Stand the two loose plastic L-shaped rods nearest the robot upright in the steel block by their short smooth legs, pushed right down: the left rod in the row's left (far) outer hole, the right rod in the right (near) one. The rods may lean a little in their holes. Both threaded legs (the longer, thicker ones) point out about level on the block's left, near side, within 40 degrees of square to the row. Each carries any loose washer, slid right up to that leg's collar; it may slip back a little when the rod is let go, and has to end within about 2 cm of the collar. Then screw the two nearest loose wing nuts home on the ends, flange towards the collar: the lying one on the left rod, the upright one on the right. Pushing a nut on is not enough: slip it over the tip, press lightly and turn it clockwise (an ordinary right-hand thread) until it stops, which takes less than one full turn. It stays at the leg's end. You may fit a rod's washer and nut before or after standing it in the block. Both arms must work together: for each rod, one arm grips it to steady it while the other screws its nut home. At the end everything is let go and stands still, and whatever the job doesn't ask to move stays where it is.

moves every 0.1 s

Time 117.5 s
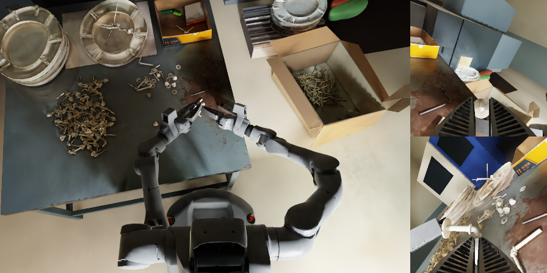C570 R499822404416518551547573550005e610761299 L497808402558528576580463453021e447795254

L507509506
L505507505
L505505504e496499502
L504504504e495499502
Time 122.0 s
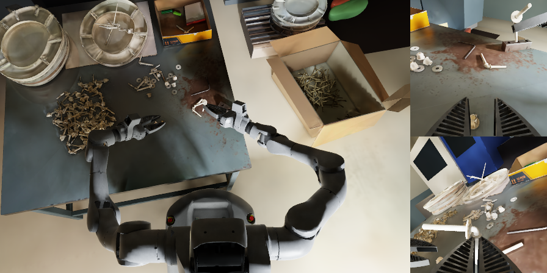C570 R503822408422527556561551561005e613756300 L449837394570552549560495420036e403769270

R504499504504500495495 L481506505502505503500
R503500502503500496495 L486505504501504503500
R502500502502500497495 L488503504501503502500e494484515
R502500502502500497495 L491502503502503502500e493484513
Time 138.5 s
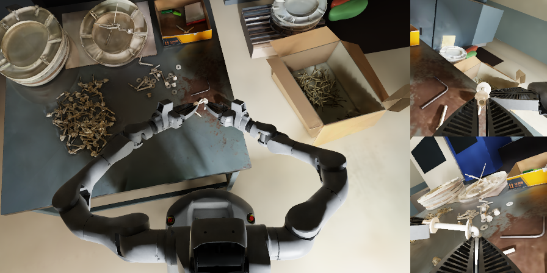C570 R504822409424530558565541564005e614754301 L493811401570542558570479432012e392738285

L505498497540524531500
L505497497540524531500
L505497497539524530500
L504497498538524530500
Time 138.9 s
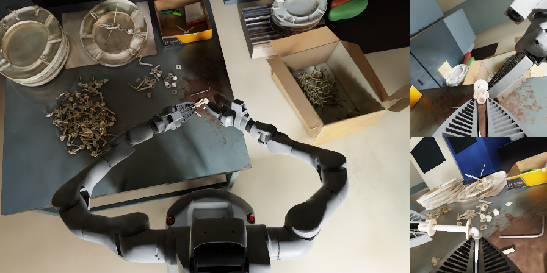C570 R504822410424530558565541564005e614754301 L493811400569543558536549421011e392738285

L504496498539524530500e501504500
L505495498539524530500e501504500
L506497496530519523500
L507498496522515516495
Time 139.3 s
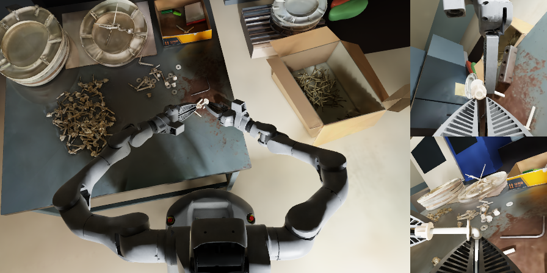C570 R504822409424530558565541564005e614754301 L493811401569542559489586451006e392739286

L505498498512508508495
L504499497503503502500
L502500498
L502500498
L502500497
L502501497
L502501498
L502501498
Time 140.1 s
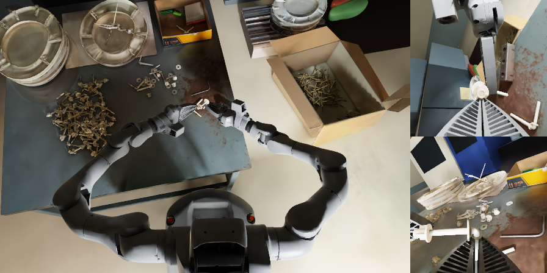C570 R504822409424530557565541564005e614754301 L494810401570542558483589457000e392738286

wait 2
L499499498
L497498497
L491495494
L487493492
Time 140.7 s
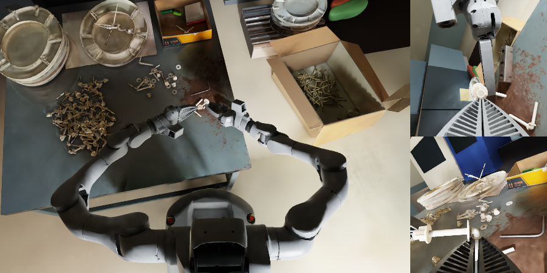C570 R504822409424530558565541564005e614754301 L492809398571542557482589457000e391737285

L482491491502499497537
L480490489504499495537
R502501499501500499495 L480493488505499493522
R504502498502501497495 L482494488506499492500
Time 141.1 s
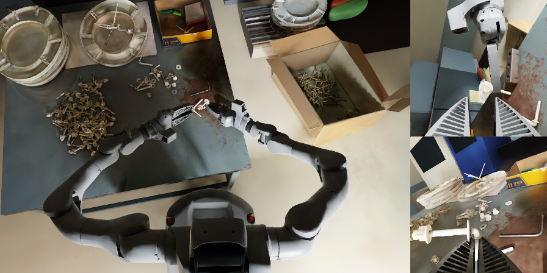C570 R504823409424530558565541564005e614754301 L488804394573533559489592462035e388734280

R508503494504502494495 L485498492505499494500
R511502491505502492495 L489501495503499496500e499508491
R516501490507503490495 L493502498e500508493
R518501490509504489495 L497508496
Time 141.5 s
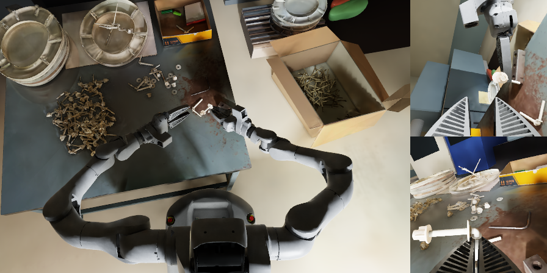C570 R510827405432536563573526564005e618752298 L484803391575525561495594467035e388735277

R511499494506502493495 L498505499
R509498494504502494495 L497501503
R511500494505502493495 L497500503
R510502491505502493495 L497500503
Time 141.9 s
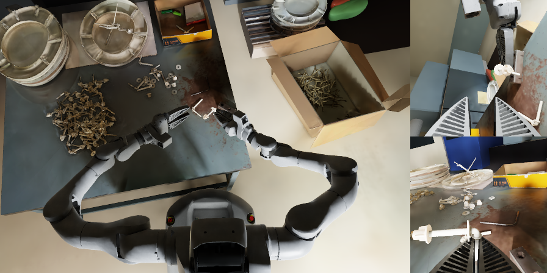C570 R515828402438538568577513563005e621750295 L484804391575525561495594467036e388736277

R507500495503501495495 L498500502
R504499496503501496495 L498501501
R505500497503501496495 L498501501e500505496
R504501495502501496495 Le500506495
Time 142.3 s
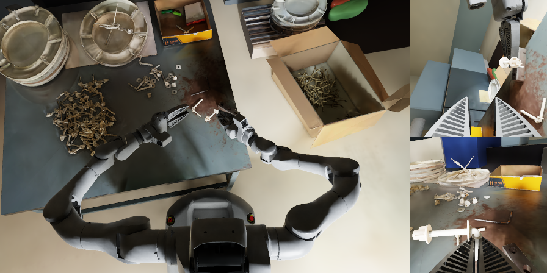C570 R518829401441539571579506562005e623750294 L483803392574525562495595468036e388736276

R504501496502500497495 L501505496
R503500496502500497495e503502494 L501501498
R502500498
R502503496500500498495 L500498501
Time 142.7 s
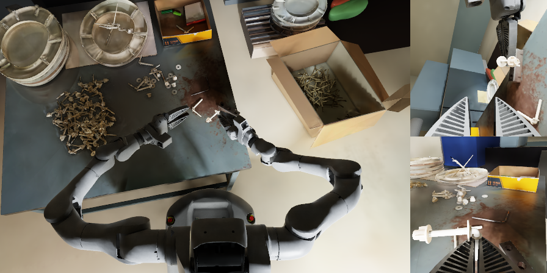C570 R519829400443540572579502561005e624750292 L484804391575525562495594467036e388737276

R503502495501500497495
R502500497
R500500498
Le500505496
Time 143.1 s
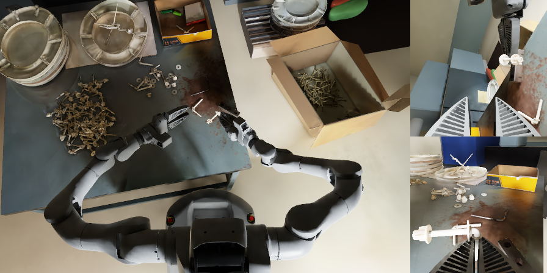C570 R520830399444540573579500561005e624750292 L484803392575525562495595468036e388737276

Le500505496
L501504497
hold
L500498501
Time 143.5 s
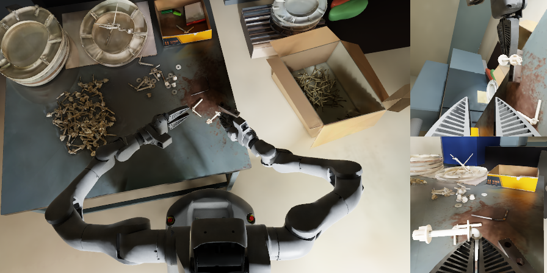C570 R520830399444540573579499561005e624750292 L484804391575525561495594467036e388739275

L500498501
L500498501
hold
hold
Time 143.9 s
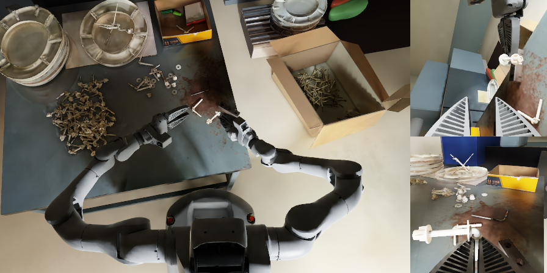C570 R520829399444540573579499561005e624750292 L484804392575525562495594467036e388739275

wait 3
R502501505
R503501510
R507502522500501501495
R508501530
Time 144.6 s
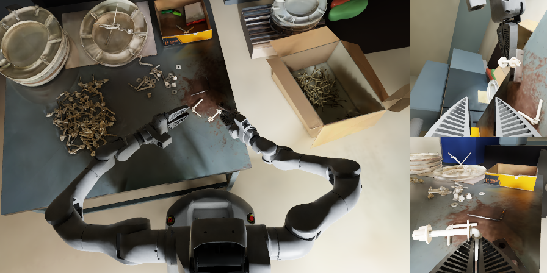C570 R522831402444541572579499561005e623750293 L484804391575525562495594467036e388739275

R506499522
R504500518
R504500519499501501495
R504499519
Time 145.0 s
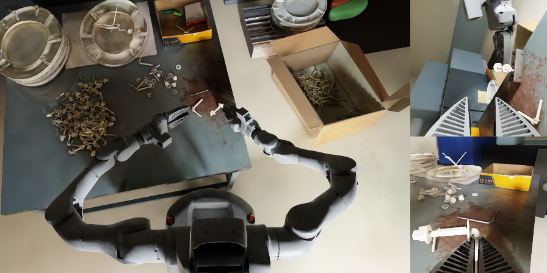C570 R524832411445541573580500560005e620751296 L484804391575525562495594467036e388739275

R502500515e494507503
R501499511e496506500
R501506504
R500507504
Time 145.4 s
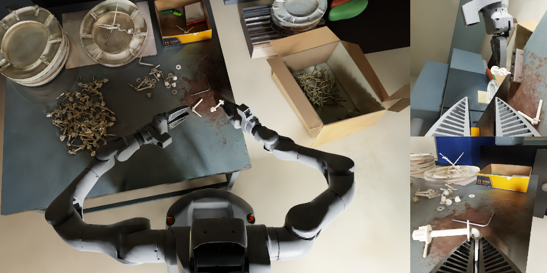C570 R525831415445541573580500560005e619753297 L484804391575525562495594467036e388739275

R499504507
R499504506
R499503506
R499502504
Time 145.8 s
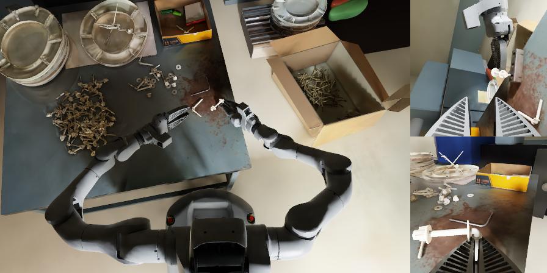C570 R525833418445541573580500560005e617754298 L484804391575525562495594467036e388739275

R498502503
R498503503
R498502503
R498500502
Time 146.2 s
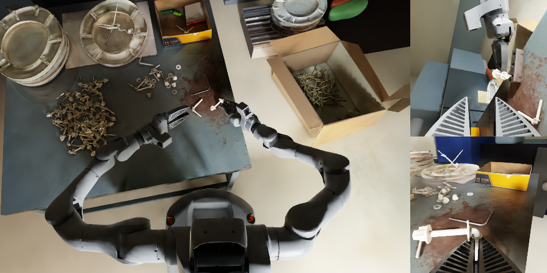C570 R525834418445541573580499561005e616754298 L484804391575525562495594467036e388739275

R498498501
hold
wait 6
R501501500
R501502499
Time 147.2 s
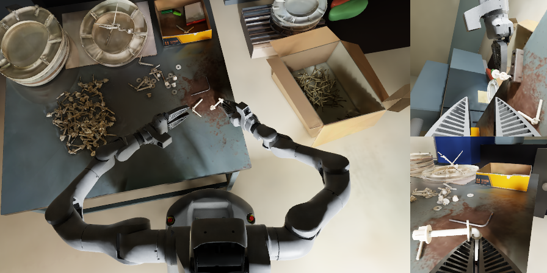C570 R524834418445541573580500560005e616755298 L484804391575525562495594467036e388739275

R501503499
R501504499
R500505500
R500505500
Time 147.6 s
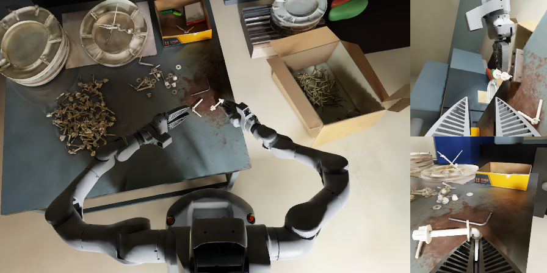C570 R525835418445541573580500560005e616755298 L484804391575525562495594467036e388739275

R500505499
R500505499
R500502499
hold
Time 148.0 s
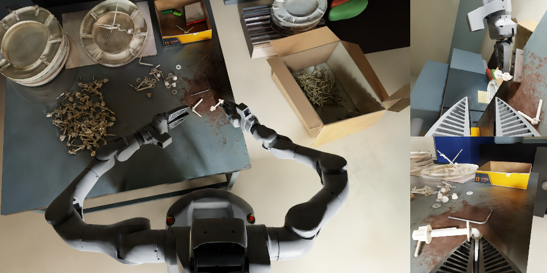C570 R525836418445541573580500560005e615756298 L484804391575525562495594467036e388739275

hold
hold
R499503500 L500501501498499500489
R499505500 L500503502496498499489
R499507499503500497495 L501505505492496497494
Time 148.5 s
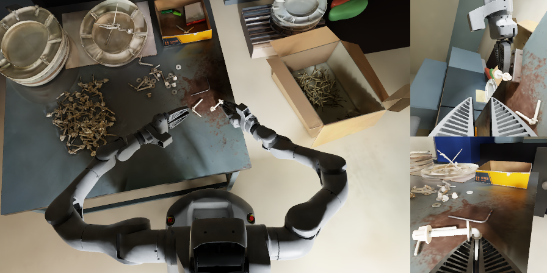C570 R525837418445541573580500560005e615756298 L484804392574526562496594465024e388739275

R499508499506500493495 L501509508489494496500
R499509498505500494495 L504511509486493495500
R499507499503500497495 L504512509484492494500
R500504499501500498514 L504512510484492494500e504513500
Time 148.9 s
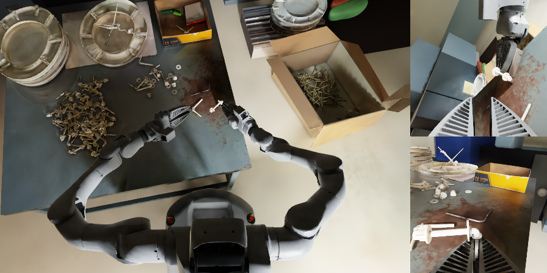C570 R524839419448539576580491559005e613758298 L484809396569534563508584446024e389741276

R500503498 L504513510483492494500e505514500
R500503498 L506516507482492494500
R501503499500500499493 L506516507483492494500
R501502499500500499492 L505511511484491494500
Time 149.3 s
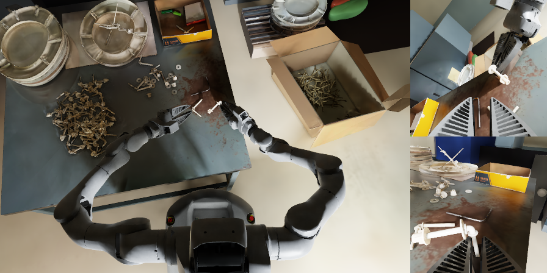C570 R524839418448539576580491559011e613758298 L485816399565544562522568429024e391745277

R500502499500500499495 L505510512484491494500
L506511514484491494500
L506512516485490494500
R499499500500499500505 L507515518485489494500
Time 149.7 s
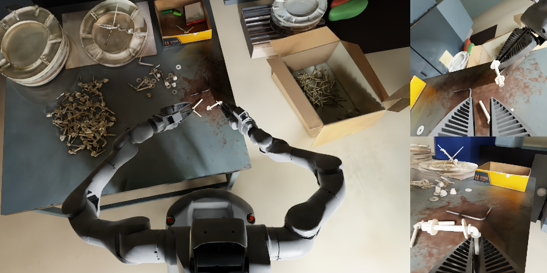C570 R524840418448539576580490559008e613758298 L487821405561552560537549421024e395750282

R499499500500499500505 L509518518485488495500
R499500500500500500505 L510519518486488495500
L510518519486488494500e522518519
R502500497 L510518519486487494500
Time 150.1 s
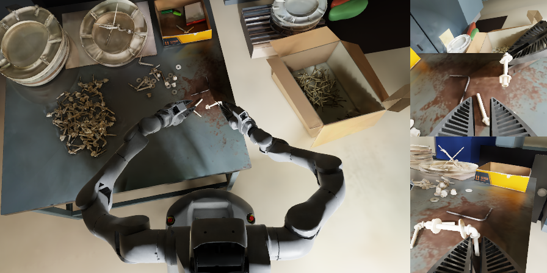C570 R524839418448539576580490560013e613758298 L489830412554560559554530421024e402756289

R503501495 L512518519486487494500
R507500492 L512518519486487494500
R508499491 L511517520486488494500
R510497488 L511514518487489495500
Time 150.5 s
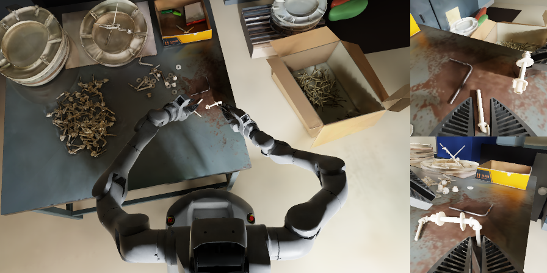C570 R526840414448540575579490560013e616757296 L492838419548567556569510428024e412759298

R510494487501500502500 L509511518489490495500
R504487488502497505529 L508506513492493496500
R496481489503494508529 L506504509495495498500
R491479489504493511517 L504500505498498499500
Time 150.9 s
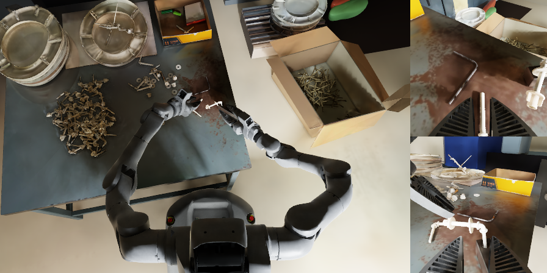C570 R526836410442535573577494564039e619756294 L494842423546571554575501434024e419759304

R489477492505492512500e498513489 L503498501
R488483499503495509500 L501498500
R487494503501497506500 L502498500
R486497509501498503500 L502498500
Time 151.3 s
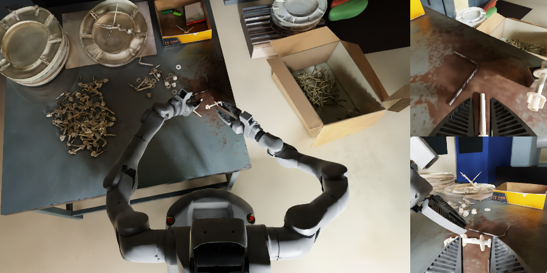C570 R521829409432525569571499570041e616761292 L494841424546571554576501434024e420759305

R487499513 L502498500
R493503509
R498507505
R502508502
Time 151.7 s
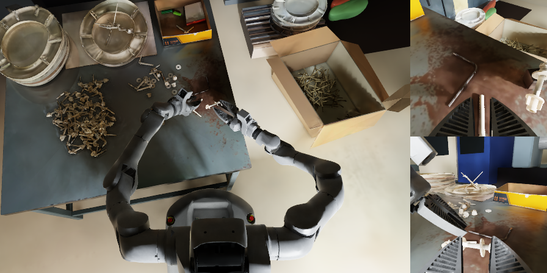C570 R518831412431524569571499571041e612763294 L494841424546571554575500434024e420759305

R502506501
R503506500
R503506500
R502499500
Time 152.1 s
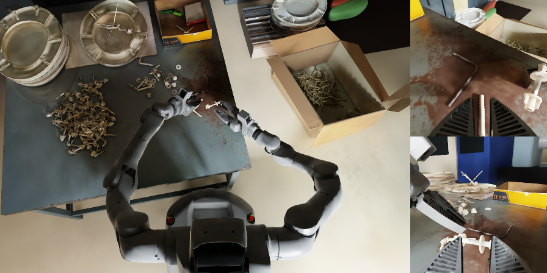C570 R519833412431524569571499571041e612764294 L494841424546571554575500434024e420759305

R502492500
R512490493
R522492488
R517496491e512497487
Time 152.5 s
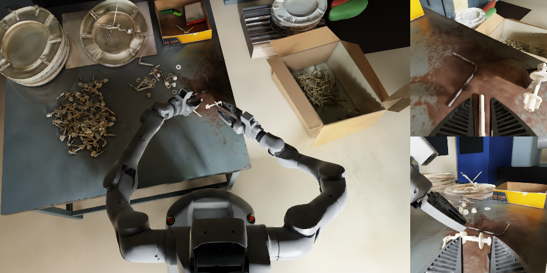C570 R523830409432524569571499571041e616762291 L494841424546571553575500434024e420759305

R515497493e508500488
R516504489
R517506488
R514502491
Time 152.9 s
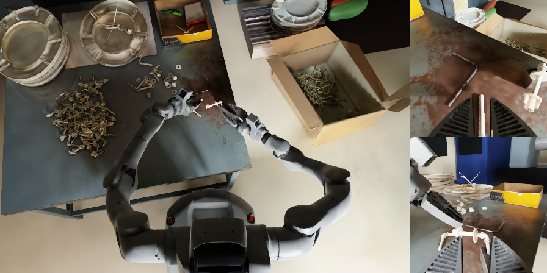C570 R528830407432524569571499570041e618762288 L494841424546571553575500434024e420759305

R510502492
R508501493
R506501494
R505502494
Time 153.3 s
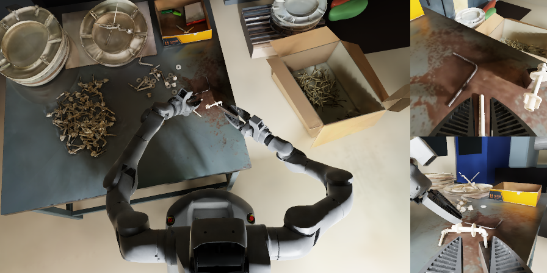C570 R532831405432524569571499570041e620761286 L494841424546571553575500434024e420759305

R505502495
R506502495
R507501496
R506501496
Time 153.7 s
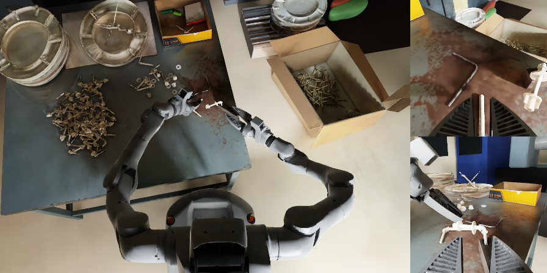C570 R533831404432524569571499570041e621761285 L494841424546571553575500434024e420759305

R504501497
R502501498
hold
hold
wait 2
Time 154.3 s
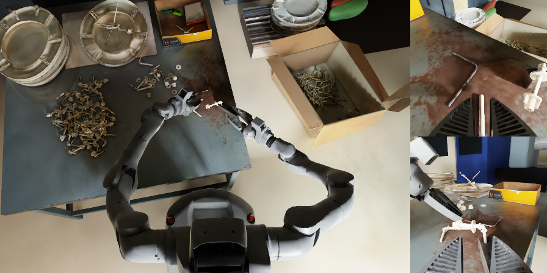C570 R534832403432524569571499570041e621761285 L494841424546571553575500434024e420759305

hold
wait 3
R495498503
R490497505
R480495510
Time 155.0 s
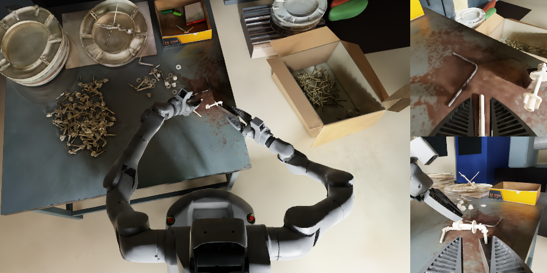C570 R532832404432524569571500570041e620761286 L494841424546571553575500434024e420759305

R473492513
R471490515
R472490516
R476493517
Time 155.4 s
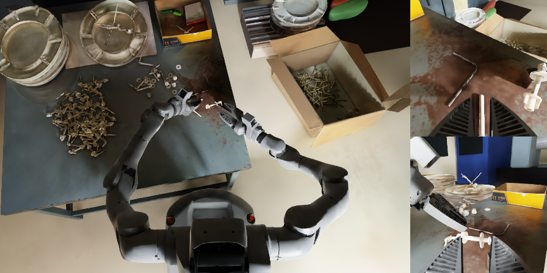C570 R522830408432524569571500570041e616763290 L494841424546571553575500434024e420759305

R481496519
R488501516
R492503511e488510503
R497505506e492509499
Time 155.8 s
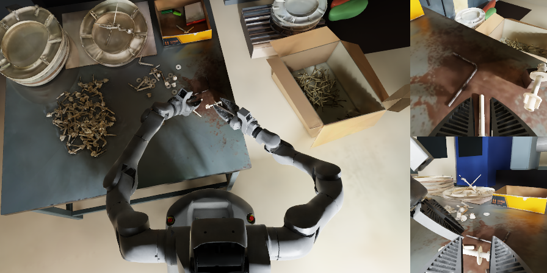C570 R518829414432522570571500570041e612765293 L494841424546571553575500434024e420759305

R500513498
R501511497
R500504499
R499498500
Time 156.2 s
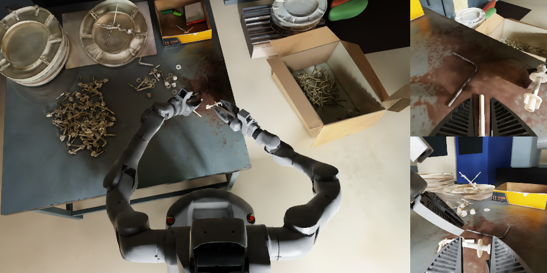C570 R519832413432523569571500570041e611767292 L494841424546571553575500434024e420759305

R499495500
R505492495
R511491493
R519496488
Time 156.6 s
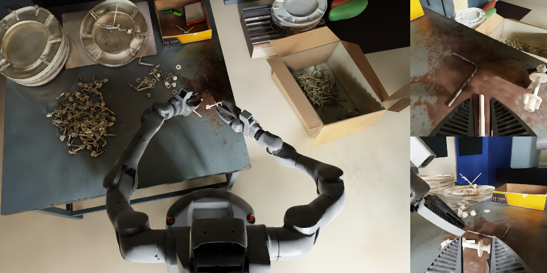C570 R522830411432523569571500570041e614765291 L494841424546571553575500434024e420759305

R522499486
R515499489
R512502490
R510502490
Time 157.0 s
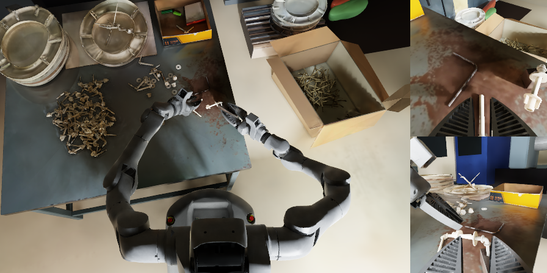C570 R528830407432523570571500570041e618763287 L494841424546571553575500434024e420759305

R511503490
R508502491
R506502493
R502502495
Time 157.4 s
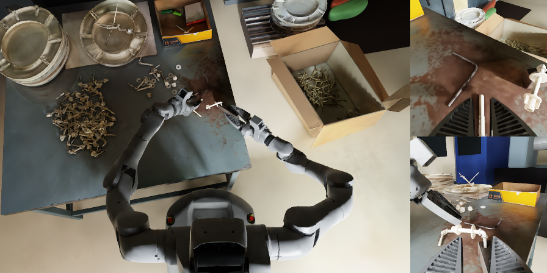C570 R532831405432523570571500570041e620762285 L494841424546571553575500434024e420759305

R502501496
R503501496
R504502495
R504502495
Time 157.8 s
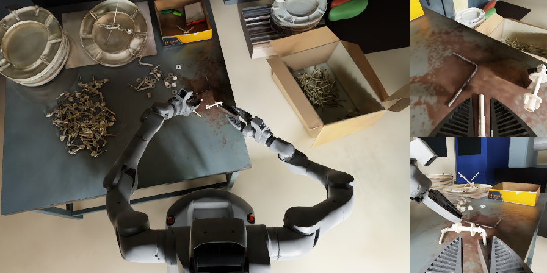C570 R533831404432523569571500570041e620762284 L494841424546571553575500434024e420759305

R504502495
R502501497
R500501498
Re500503496
